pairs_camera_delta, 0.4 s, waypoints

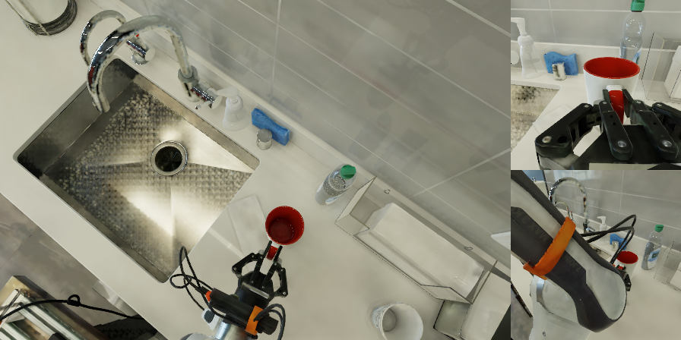R 41 179 810, 42 -79 45, 90 41 -12, 21. Camera 940, 0 -27 -96

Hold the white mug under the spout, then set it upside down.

position x=-49 y=-41 z=-8 rotation rx=+0.7 ry=-2.8 rz=-9.3 grip=-21
